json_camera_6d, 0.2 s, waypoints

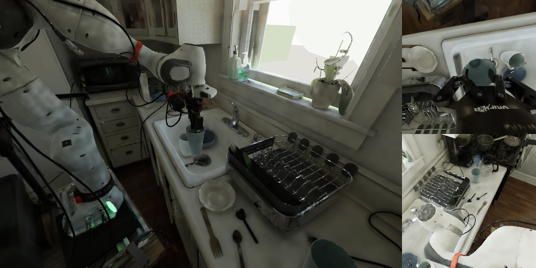R -26 -15 740, 1 85 53, -34 -50 80, 56. Camera 553, 0 -84 -54
{"arm": {"position": [-0.026, -0.015, 0.740], "rotation": [-0.941, 0.189, -0.280, -0.337, -0.496, 0.800], "gripper": 0.056}}

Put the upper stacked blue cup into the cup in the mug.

{"arm": {"position": [-0.034, -0.041, 0.783], "rotation": [-0.947, 0.175, -0.269, -0.321, -0.515, 0.795], "gripper": 0.084}}
